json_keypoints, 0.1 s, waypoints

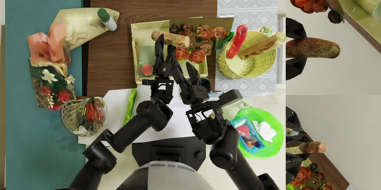R 436 -54 317, 91 29 -30, -2 -68 -74, 68. L 557 1 243, 100 -7 1, 5 71 70, 38. Camera 303 -6 934, 2 15 -99, 0 -99 -15
{"right": {"points": [327.2, -88.7, 352.4, 437.3, -23.8, 349.4, 435.2, -83.4, 284.3]}, "left": {"points": [436.8, 9.6, 241.8, 557.8, 22.2, 262.9, 555.2, -19.6, 222.2]}}

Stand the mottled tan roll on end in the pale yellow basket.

{"right": {"points": [353.7, -90.0, 346.9, 463.9, -25.2, 343.7, 462.1, -85.3, 279.2]}, "left": {"points": [436.6, 9.9, 241.6, 557.5, 20.1, 261.0, 555.1, -17.2, 224.3]}}
